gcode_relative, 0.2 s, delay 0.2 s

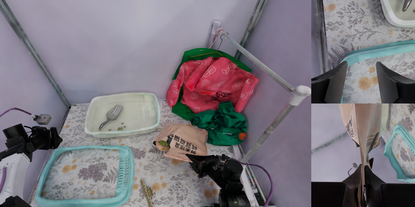R 219 -208 216, 83 46 -32, -43 16 -89, 5. L 353 436 196, 79 -8 -60, -11 -99 -3, 48. Camera -54 -48 873, 67 -3 -74, -5 -100 -1

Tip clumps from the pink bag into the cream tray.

T1 G91 G1 X-0.5 Y-0.1 Z-19.7 A0.0 B-0.3 C0.0 S0.0
T2 G91 G1 X-22.4 Y10.8 Z-15.5 A1.3 B-0.1 C2.3 S49.1
